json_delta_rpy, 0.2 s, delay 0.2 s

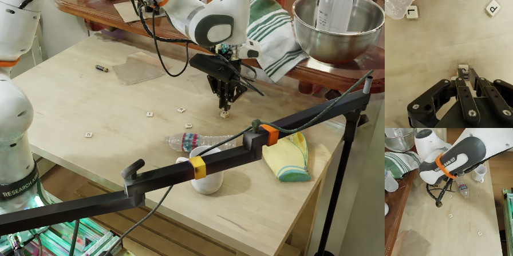R 591 -192 43, -3 1 -100, 11 99 1, 17. Camera -375 -796 811, 64 48 -60, 60 -80 0

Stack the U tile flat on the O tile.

{"arm": {"position": {"x": 0.0, "y": 0.3, "z": -3.3}, "rotation": {"roll": 0.3, "pitch": 0.1, "yaw": 0.0}, "grip": 0.00}}
